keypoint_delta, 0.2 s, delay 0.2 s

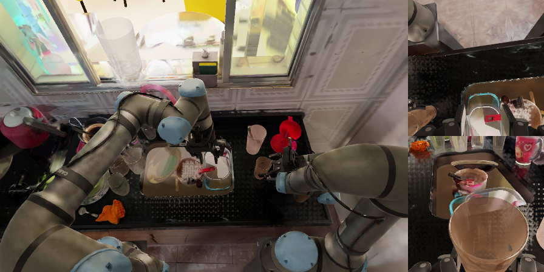R 232 1008 477, -81 57 18, 22 1 97, 58. L -1 796 414, 13 96 -26, -98 16 7, 49. Camera 1179, -2 84 55, 100 2 0

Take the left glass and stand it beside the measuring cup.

R500504499508500539490500461 L500500500504499500495501501
